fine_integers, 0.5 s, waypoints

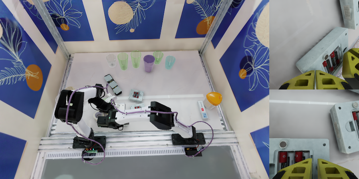R 149 92 47, 52 -18 -83, -5 -98 18, 5. L 176 160 39, -27 -61 -75, -32 -68 67, 0. Camera -203 24 971, 52 -1 -86, -3 -100 -1
14869,9210,4652,28424,-1,8082,542,17608,15977,3853,23655,-5235,-1882,0

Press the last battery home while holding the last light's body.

14663,9017,8452,28705,-165,8724,453,17427,16583,3253,24067,-5352,-2066,0
